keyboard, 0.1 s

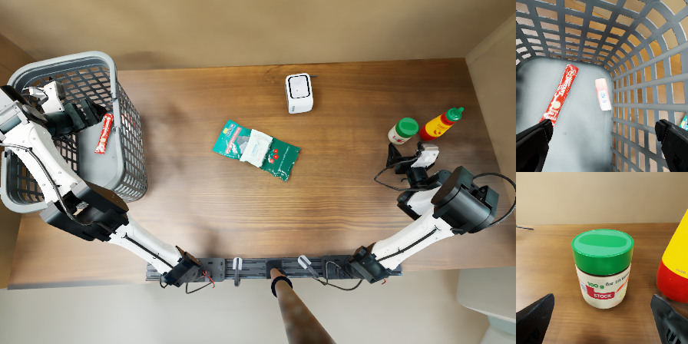R 497 859 353, -5 19 98, 100 2 5, 98. L -506 691 381, 10 79 61, 92 -31 25, 98. Camera 905, -1 96 29, 100 2 0

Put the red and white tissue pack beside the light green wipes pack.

L> f8 w3 k1
